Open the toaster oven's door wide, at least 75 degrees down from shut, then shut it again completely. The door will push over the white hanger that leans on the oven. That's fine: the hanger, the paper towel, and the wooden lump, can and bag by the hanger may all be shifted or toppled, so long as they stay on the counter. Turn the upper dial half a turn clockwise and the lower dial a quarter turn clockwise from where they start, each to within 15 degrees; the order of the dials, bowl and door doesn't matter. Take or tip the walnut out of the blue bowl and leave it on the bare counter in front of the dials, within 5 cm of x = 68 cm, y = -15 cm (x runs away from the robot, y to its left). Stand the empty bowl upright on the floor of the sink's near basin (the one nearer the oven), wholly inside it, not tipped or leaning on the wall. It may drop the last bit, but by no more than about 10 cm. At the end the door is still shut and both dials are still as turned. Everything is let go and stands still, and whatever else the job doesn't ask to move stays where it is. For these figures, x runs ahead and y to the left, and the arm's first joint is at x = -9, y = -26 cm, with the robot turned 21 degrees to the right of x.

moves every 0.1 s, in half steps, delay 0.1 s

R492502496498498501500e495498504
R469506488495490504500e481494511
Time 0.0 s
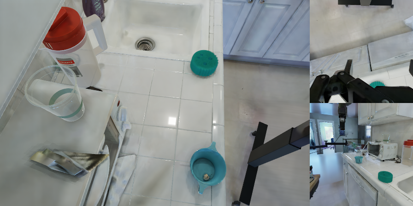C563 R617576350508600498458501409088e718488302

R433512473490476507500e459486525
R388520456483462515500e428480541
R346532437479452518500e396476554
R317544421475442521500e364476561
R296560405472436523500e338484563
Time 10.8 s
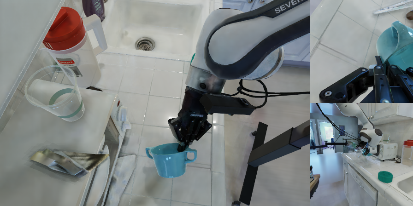C563 R520634279476568430412455487005e629518313

R456504500474550475496
R453504500475552473496
R453506500475552473496
R453506500475552473496
R456506500478548477496
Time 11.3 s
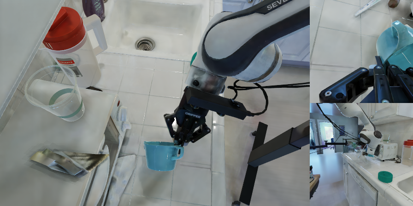C563 R515634279468563430406472518005e629519313

R457506502477544479496
R461506504474540482496
R462506506471538484496
R463508510467534489496
R465508513462530493496
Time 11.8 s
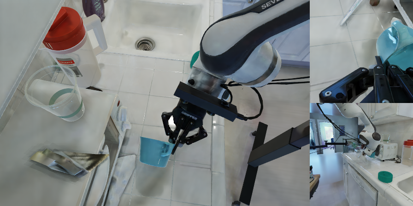C563 R512633279460559430410488542005e628521314

R471506514458524501496
R473504515454518504496
R475502516454512512496
R476500518455508516496
R475500516455506520496
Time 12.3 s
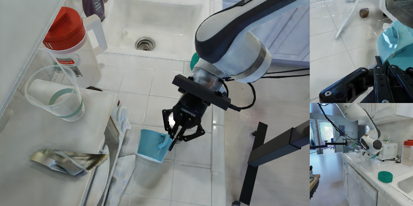C563 R511634281453542422415501552005e626525320

R475498516455506520496
R475500516457508522496
R475500516457508522496
R473500515467508517496
R473500510480508513496
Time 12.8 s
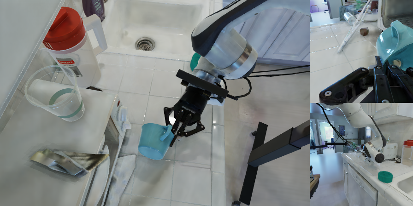C563 R511634284451518415414507551005e623533329

R472496509487508510496
R472490503492506509496
R475490503493506508496
R478494504495508506496
R485500506494506505496
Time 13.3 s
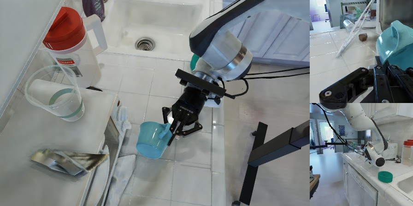C563 R509633284449512415415507552005e622537332

R490504507497504502496
R495504506
R497502502
hold
R500496497
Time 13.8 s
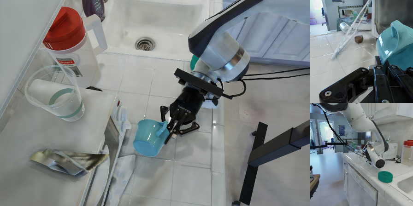C563 R507634285447509416416506554005e621539333

R502498496
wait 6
R509490523515500494496
R516480548529500486496
R524470569545502480496
R534460579553500474496
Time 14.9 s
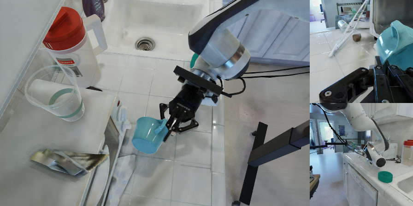C563 R507633289447514417416504554005e622536332

R540454585557500470496
R546456586556502468496
R547466590555502470496
R546478593551504472496
R540488575539504476496
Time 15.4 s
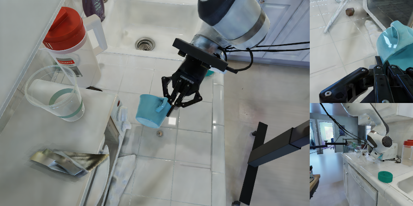C563 R510626305451547427416498555005e629521327

R537496577536504478496
R535500584536502478496
R531500582537502480496
R528498589536504481496
R525496591536504481496
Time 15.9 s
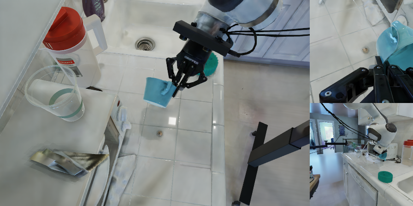C563 R514626320457567440416495554005e633515324

R524498597537504483496
R521498599537504483496
R516498603537504483496
R513498602537504483496
R504496576529504489496
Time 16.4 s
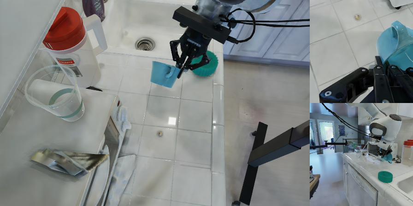C563 R519627337465582456416493554005e634513323

R501498576529504489496
R502500583530502487496
R502502598537502485496
R497502580529502489496
R495506581530504490496
